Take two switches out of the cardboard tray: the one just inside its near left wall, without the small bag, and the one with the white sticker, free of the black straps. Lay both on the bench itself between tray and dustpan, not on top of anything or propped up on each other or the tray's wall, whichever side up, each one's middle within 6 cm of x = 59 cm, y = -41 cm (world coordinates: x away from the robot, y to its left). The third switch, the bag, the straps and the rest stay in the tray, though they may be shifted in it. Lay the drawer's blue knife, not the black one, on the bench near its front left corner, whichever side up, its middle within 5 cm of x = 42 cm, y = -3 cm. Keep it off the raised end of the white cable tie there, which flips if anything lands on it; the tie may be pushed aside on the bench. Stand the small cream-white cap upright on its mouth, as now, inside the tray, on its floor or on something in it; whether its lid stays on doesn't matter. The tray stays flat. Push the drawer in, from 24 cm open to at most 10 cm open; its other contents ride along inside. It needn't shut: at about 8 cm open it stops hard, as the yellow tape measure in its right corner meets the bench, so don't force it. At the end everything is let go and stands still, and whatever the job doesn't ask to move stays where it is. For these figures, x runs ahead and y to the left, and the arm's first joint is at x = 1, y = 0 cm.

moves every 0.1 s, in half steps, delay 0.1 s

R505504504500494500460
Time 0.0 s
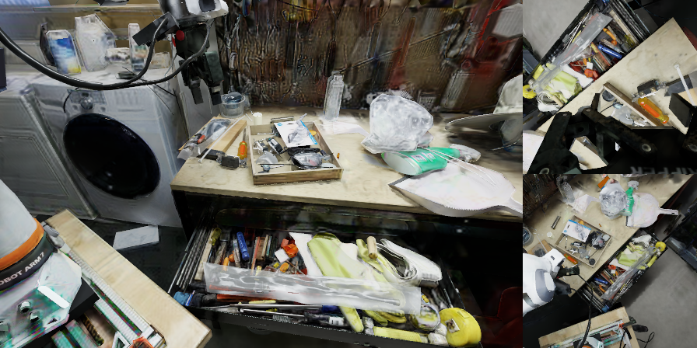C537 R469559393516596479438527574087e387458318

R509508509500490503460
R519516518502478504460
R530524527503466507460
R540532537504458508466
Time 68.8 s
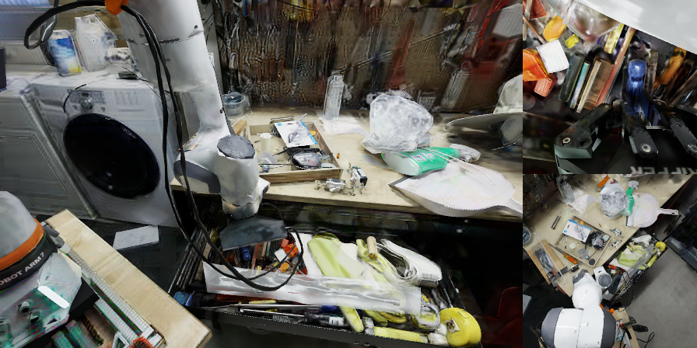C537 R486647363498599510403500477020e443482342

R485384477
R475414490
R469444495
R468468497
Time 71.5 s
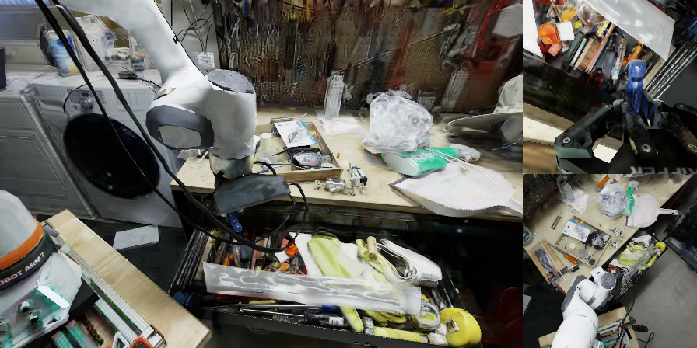C537 R479611361490599513410497456020e412462329

R438398541510462503490
R440430565510462503490
R450456580509464501490
R455480586507468500490
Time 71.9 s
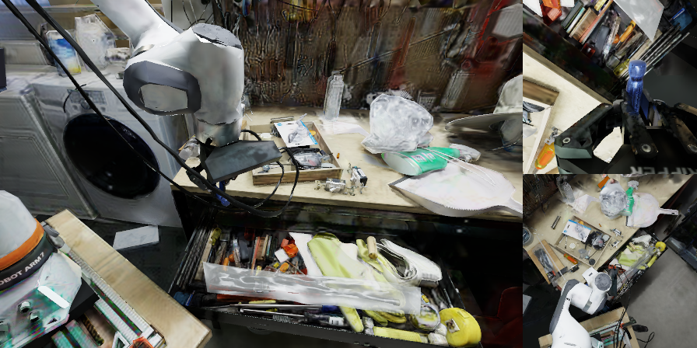C537 R471599369486598515419497442020e399458324

R465494569507474500490
R472498573509476501490
R474500580510476503490
R473500592511476505490
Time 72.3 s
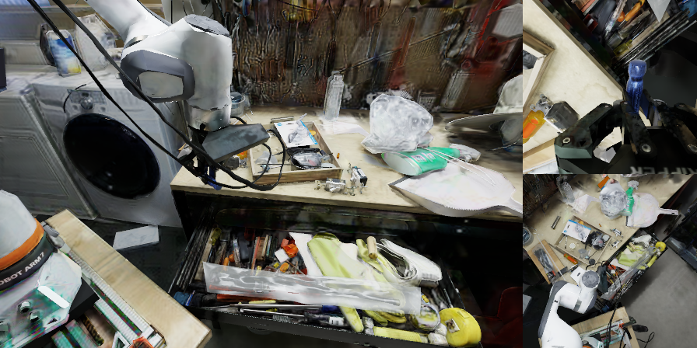C537 R464599379484598514427498432020e397458324

R480502582509478504490
R485512575509480504490
R489520566509484504490
R492524559508486503490
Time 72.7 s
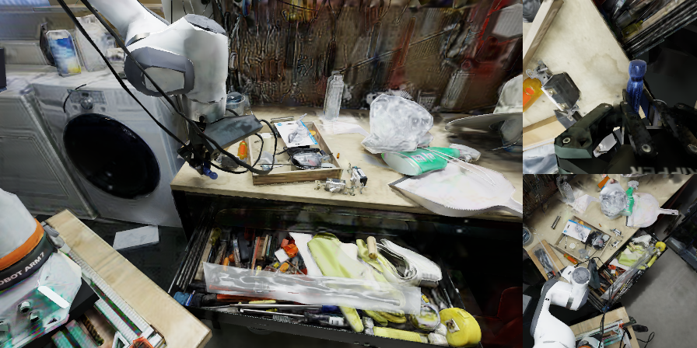C537 R460599388481597515433498426020e399459327

R496524554508488503490
R503520544507490500490
R510522534507494500490
R513522527507496497490
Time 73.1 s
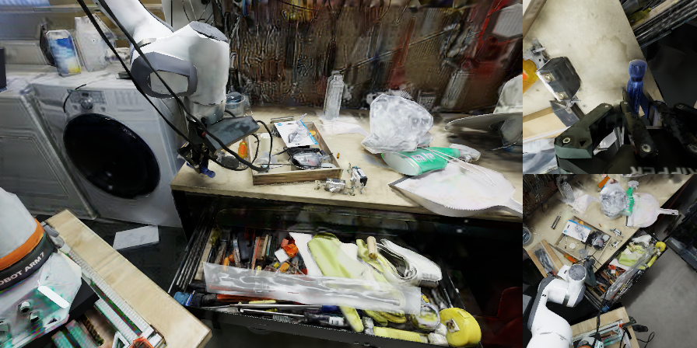C537 R457603393477596514437497422020e402460331

R515524523507498497490
R515522521508498496490
R515522521508500496490
R515522521506500495490
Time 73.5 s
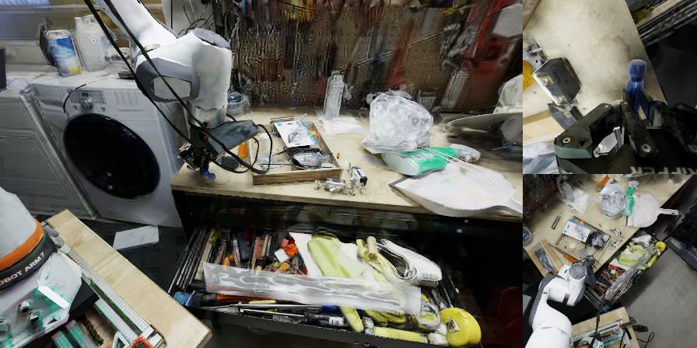C537 R457605393477596514438497422020e405460332

R513522519506500495490
R513518519505498496490
R513512519505498496490
R514508518506498495490
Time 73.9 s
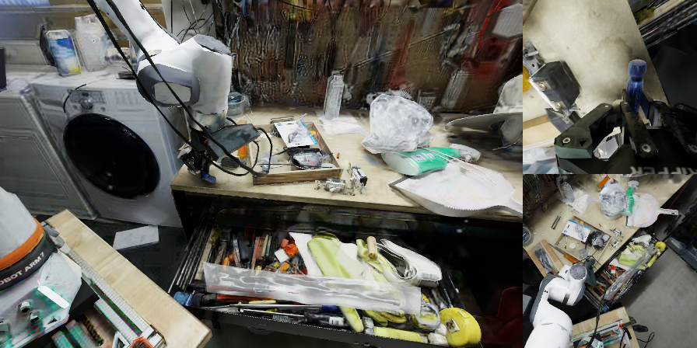C537 R457608394477596514438496422020e406461334

R516504519506498495490
R514504518506500495530
R514504518506500495530
R511504515505500496530
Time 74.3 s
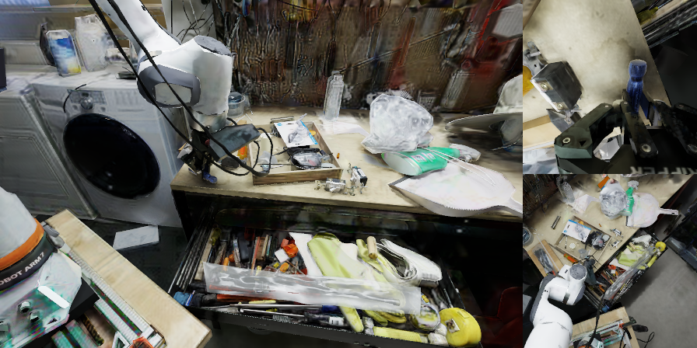C537 R458608395478596516438498422028e407461334

R507504510504500498522
R504504505502500501512
hold
hold
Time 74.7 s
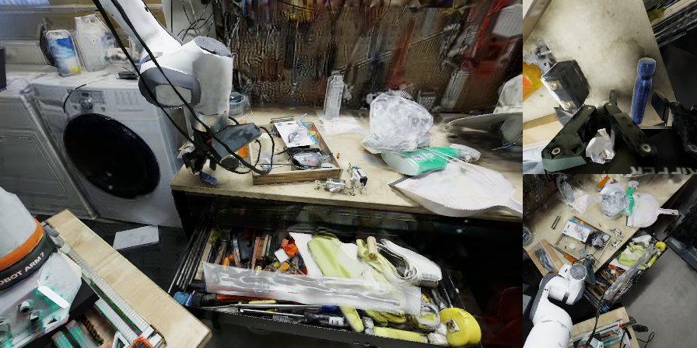C537 R459608396479596517438500422050e407461335

hold
hold
hold
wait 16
R500480500498504499500
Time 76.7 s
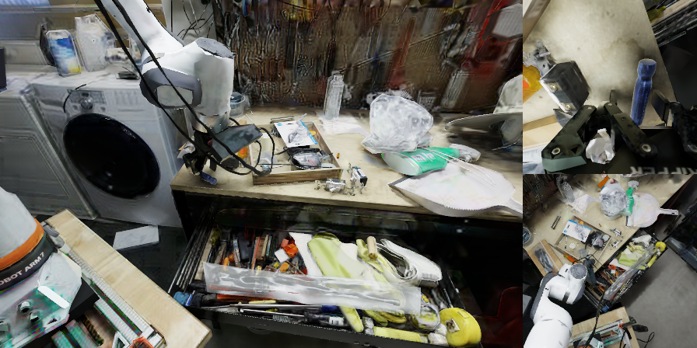C537 R459608396478596517438500422050e407461335

R500464500497508498500
R514448473495520496500
R529438447491530496500
R540454421489532495500
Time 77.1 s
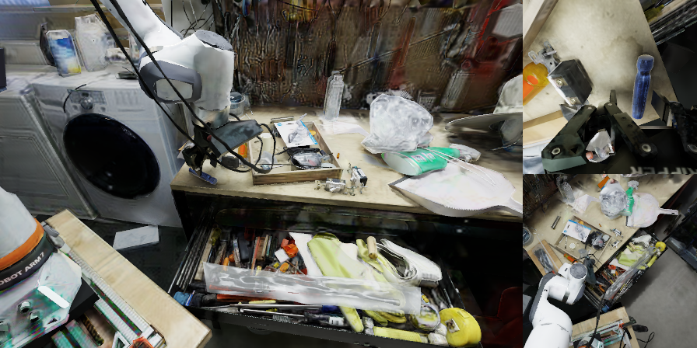C537 R461603395479596518433499426050e405460332

R541476406489532495500
R536496403489530495500
R522506425490522497500
R524512429491520496500
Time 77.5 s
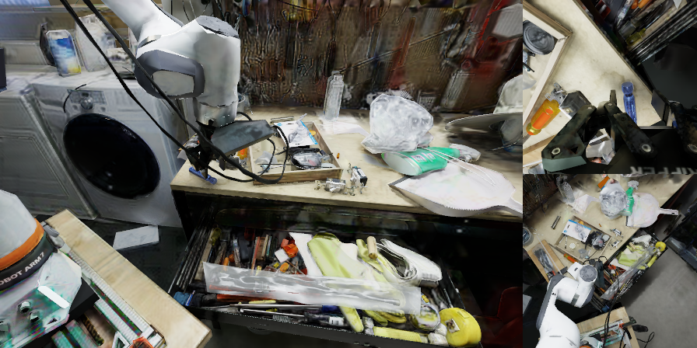C537 R469600382483597517423498436050e401459327

R530514428491522496500
R537516418489524495500
R531514433492520494500
R535518434492522494460
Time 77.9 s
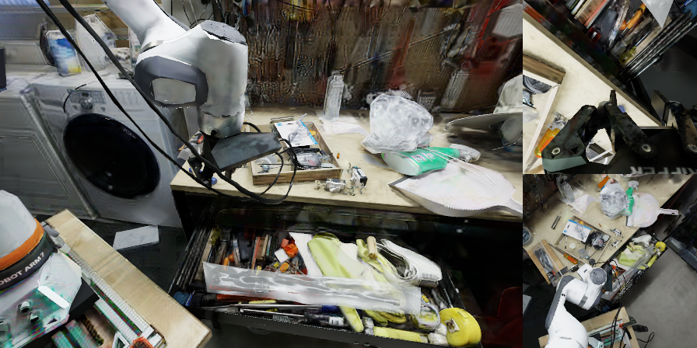C537 R473601372484597516417496444050e402459325

R538524431490524493460
R547532421489526492460
R540532435489520492463
R540538435489520492473
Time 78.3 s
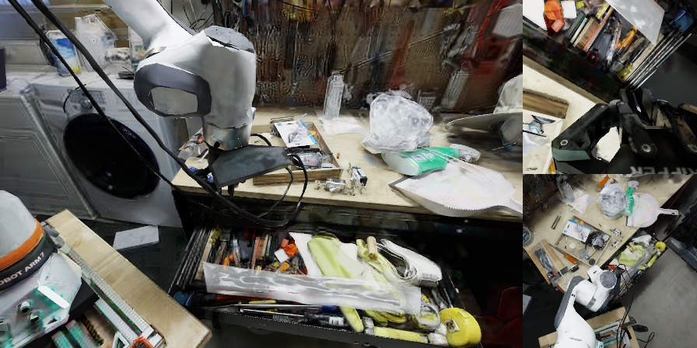C537 R479602361487598515412495453017e404459324

R542544434489522492483
R548550426489526492493
R541544441490520493500
R542548439489520495500
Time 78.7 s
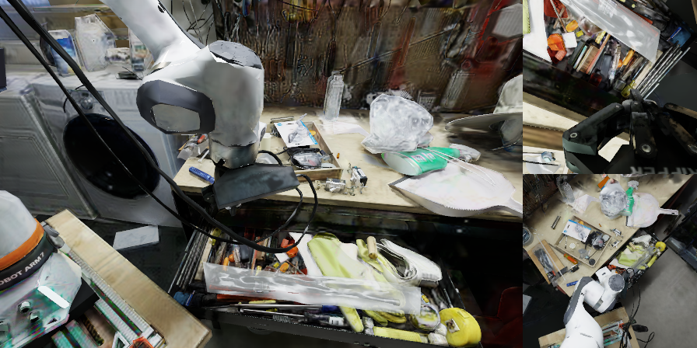C537 R483607352490598514407495463000e408460325

R547550438489522495500
R558556431487524493500
R550548445489520495500
R551552443489522495500
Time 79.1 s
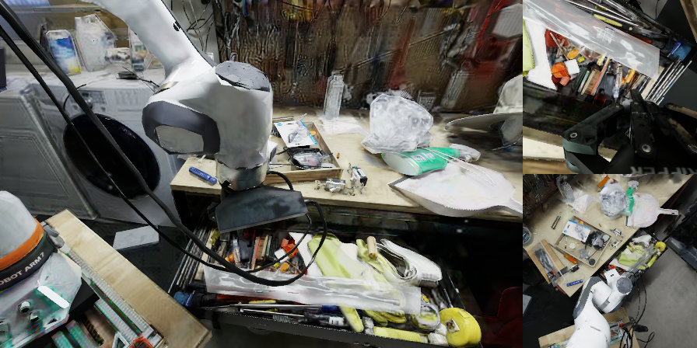C537 R488612342491599512404495472000e414462326

R552554442490522493500
R556558432489526492500
R547550445490522493500
R548552444489522495500
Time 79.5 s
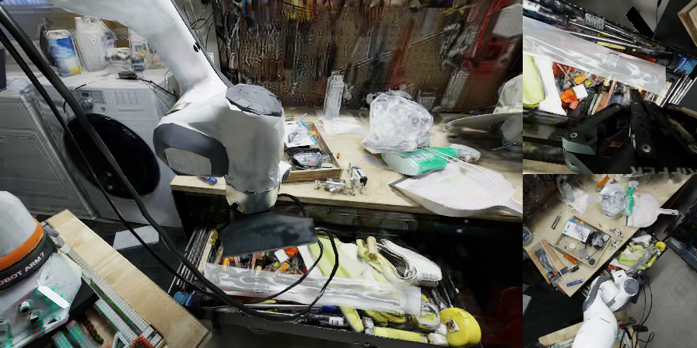C537 R494617333494599509402495482000e422465327

R552554442490522493500
R558558433490526493500
R548550444492520494500
R548552441491520496500
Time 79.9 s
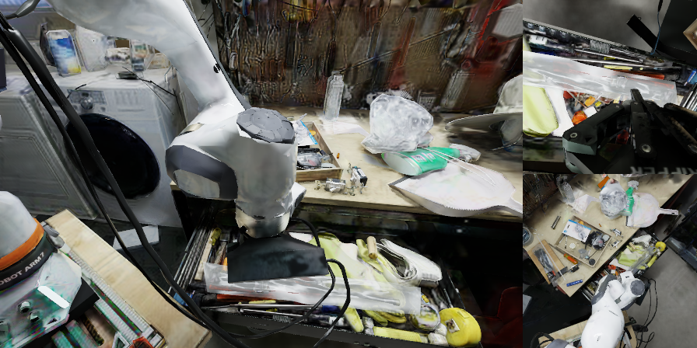C537 R499623324495600508400496493000e429468327

R552556439489522495500
R558560431489524495500
R548552444490520493500
R545564448490520493500
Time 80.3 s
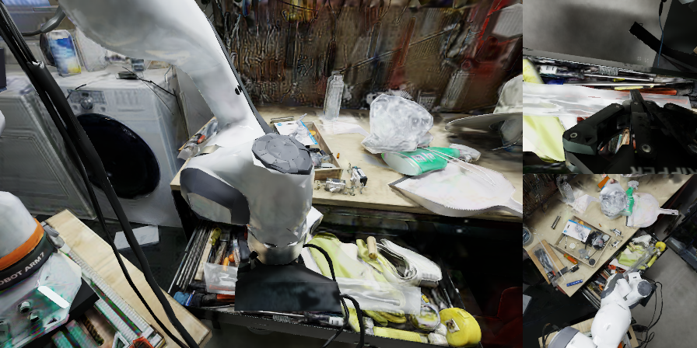C537 R505628315497600505400496503000e437473327

R542574452490520493500
R542586452489522495500
R536576464491516496500
R530580475494510495500
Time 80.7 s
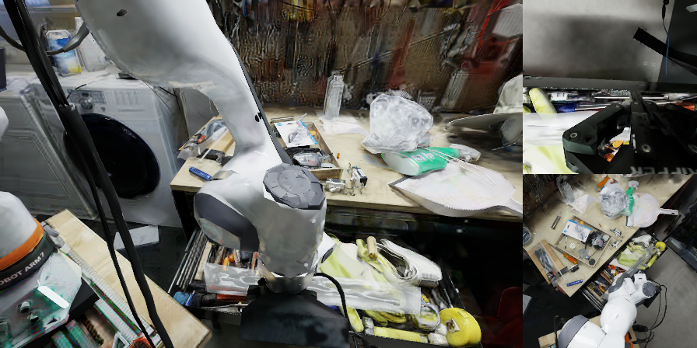C537 R508636308498600503401497512000e445479326

R524578488494506495500
R520576492496504495500
R517570493496502495500
R516562495496500495500
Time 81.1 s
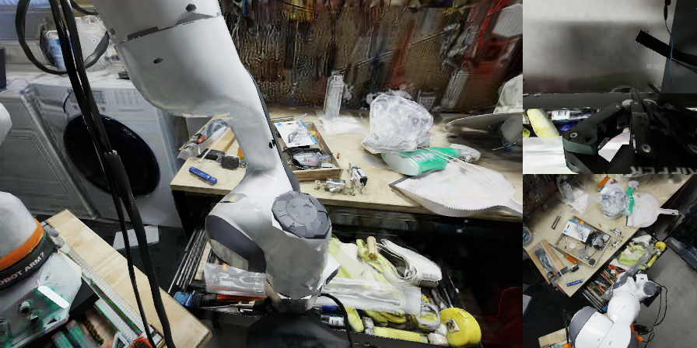C537 R510645306498600502401497515000e451485325

R515550496496500495500
R514542498496500495500
R512536501496498495500
R510534500496498495500
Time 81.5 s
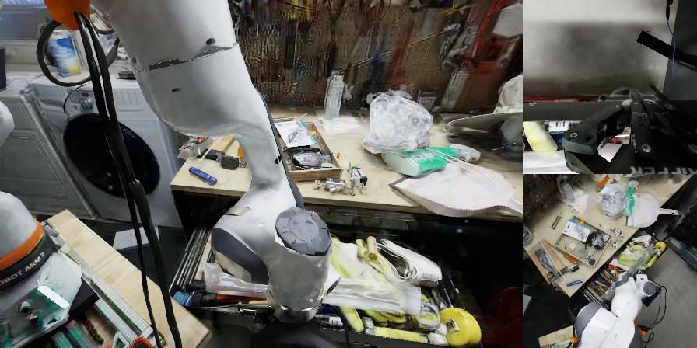C537 R511650305497600502401497515000e455490324

R509534501496498495500
R507536500496500495500
R507534500496500495500
R507528500496500495500
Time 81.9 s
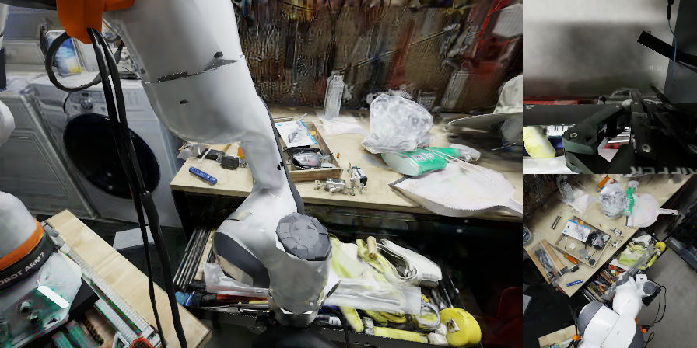C537 R511653305497600502401497515000e457491324

R507522500496498495500
R506518502496498495500
R506516502496498495500
R506514502496500495500
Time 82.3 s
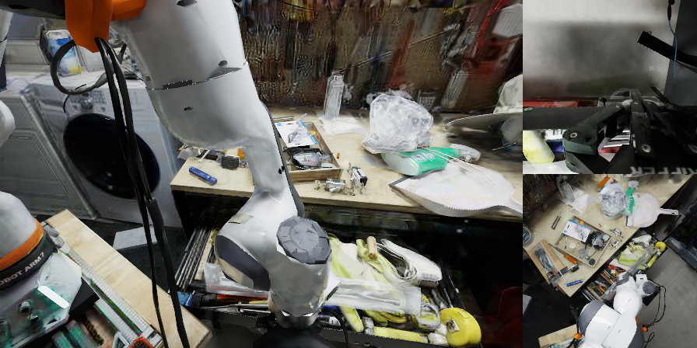C537 R512654305498600501401498514000e458493324

R503514502
R502510501
R501504498
R501500498
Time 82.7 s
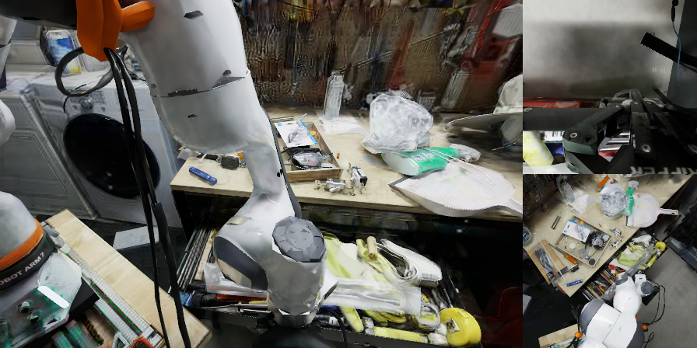C537 R512656306499600500401499514000e458494324

hold
hold
hold
hold
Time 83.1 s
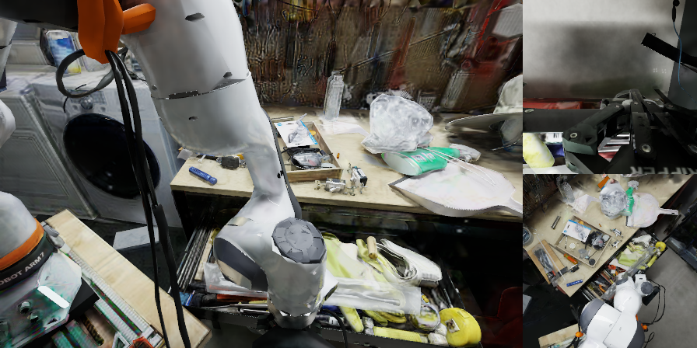C537 R512656306500600500401500514000e459494324

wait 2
R501498513
R501498523
R503498534
R505498541
R507496552
R508496560
